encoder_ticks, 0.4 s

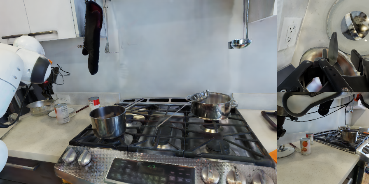R joints 24 42 40 -77 -46 135 -59, 652 -532 140, 31 -39 -87, -62 61 -49, 47. Camera -563 1 428, 61 -75 -26, -79 -61 -8
2318,2524,2504,1176,1519,3589,1371,47

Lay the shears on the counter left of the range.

2342,2580,2500,1257,1544,3545,1339,46
